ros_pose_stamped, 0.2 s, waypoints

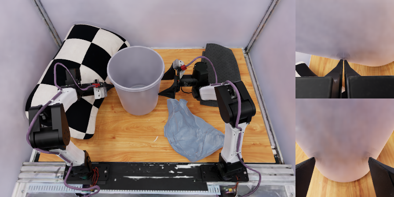R 379 -29 143, 1 100 -1, 100 -1 -7, 87. L 370 197 154, 29 -93 -23, -77 -8 -63, 0. Camera -168 5 962, 50 3 -87, 1 -100 -3
right_pose: {position: {x: 0.3791, y: -0.0294, z: 0.1432}, orientation: {x: -0.521, y: -0.484, z: -0.481, w: 0.512}}
right_gripper: {position: 0.0874}
left_pose: {position: {x: 0.3705, y: 0.1970, z: 0.1540}, orientation: {x: 0.434, y: -0.655, z: 0.595, w: 0.170}}
left_gripper: {position: 0.0000}

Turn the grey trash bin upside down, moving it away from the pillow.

right_pose: {position: {x: 0.3710, y: -0.0123, z: 0.2077}, orientation: {x: -0.538, y: -0.451, z: -0.442, w: 0.558}}
left_pose: {position: {x: 0.3616, y: 0.1707, z: 0.2223}, orientation: {x: 0.441, y: -0.626, z: 0.592, w: 0.251}}
